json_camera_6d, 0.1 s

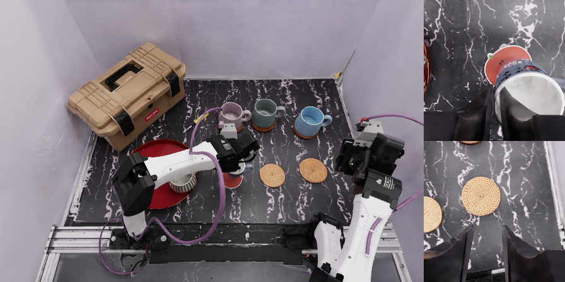R 413 58 798, 17 -31 93, 98 17 -13, 35. L 52 88 928, 2 0 100, 100 -6 -2, 7. Camera 947, -2 -52 -86
{"right": {"position": [0.413, 0.058, 0.798], "rotation": [0.116, -0.936, -0.333, 0.978, 0.166, -0.125], "gripper": 0.035}, "left": {"position": [0.052, 0.088, 0.928], "rotation": [-0.059, -0.998, -0.001, 0.998, -0.059, -0.023], "gripper": 0.007}}

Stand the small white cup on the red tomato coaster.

{"right": {"position": [0.413, 0.058, 0.798], "rotation": [0.116, -0.936, -0.333, 0.978, 0.166, -0.125], "gripper": 0.034}, "left": {"position": [0.049, 0.104, 0.954], "rotation": [-0.045, -0.999, 0.023, 0.998, -0.044, 0.033], "gripper": 0.000}}
